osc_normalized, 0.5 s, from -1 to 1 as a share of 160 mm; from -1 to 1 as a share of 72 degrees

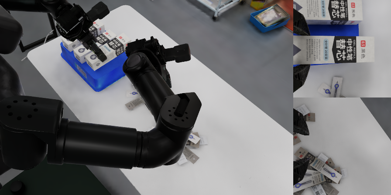R 499 -176 166, 31 -23 -92, -70 -71 -6, 48. L 448 163 136, 34 -3 -94, -9 -100 0, 55. Camera -43 -610 1064, 42 43 -80, 72 -69 1

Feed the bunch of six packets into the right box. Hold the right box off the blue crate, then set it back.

[-0.090, -0.112, -0.256, 0.082, 0.075, -0.360, -0.03, -0.008, 0.017, -0.209, 0.002, 0.058, -0.004, -0.47]
